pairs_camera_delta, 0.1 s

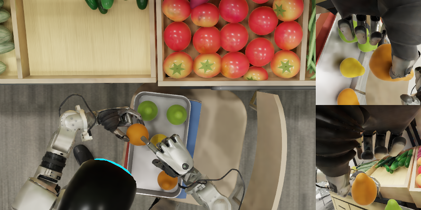R -14 115 1079, -63 -16 76, 38 79 48, 63, tips -14 -71 143, -14 -152 137, 5 -90 99, 16 -92 90, 31 -98 80. L -68 75 1140, 71 71 -3, 63 -60 49, 52, tips -20 75 139, -19 142 134, -3 95 93, 11 99 86, 25 101 78. Camera 1457, -10 6 -99

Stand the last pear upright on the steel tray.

R: position x=+4 y=-3 z=-3 rotation rx=+0.6 ry=+0.1 rz=+0.3 grip=+3 thumb thumb_x=+0 thumb_y=-1 thumb_z=+0 middle middle_x=+0 middle_y=+0 middle_z=+0 | L: position x=+4 y=-1 z=-7 rotation rx=+0.7 ry=+2.4 rz=+0.0 grip=-6 thumb thumb_x=+0 thumb_y=+0 thumb_z=+0 index index_x=+0 index_y=+0 index_z=+0 middle middle_x=+0 middle_y=+0 middle_z=+0
